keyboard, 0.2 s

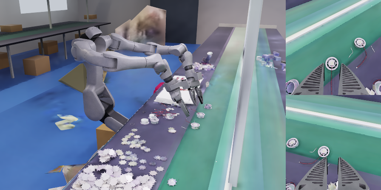R 274 696 1578, 49 87 -6, -11 -1 -99, 33. L 388 716 1804, 25 87 -41, -85 0 -52, 49. Camera 813, 0 34 94, 100 0 0

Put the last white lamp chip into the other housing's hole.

esc
